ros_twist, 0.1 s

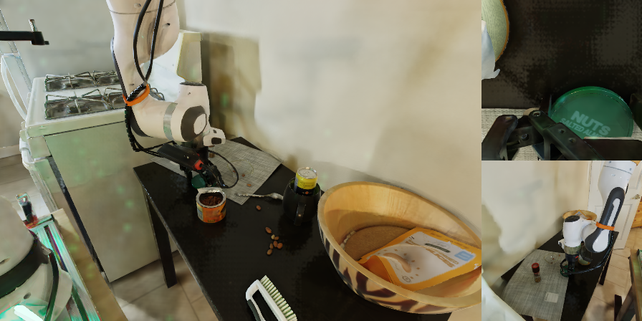R 468 116 5, -1 0 -100, -20 98 0, 80. Camera 108 -429 515, 61 59 -53, 71 -70 4

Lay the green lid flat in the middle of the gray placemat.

twist: {linear: {x: 0.120, y: -0.014, z: 0.096}, angular: {x: 0.00, y: 0.02, z: 0.52}}
gripper: {position: 0.060}
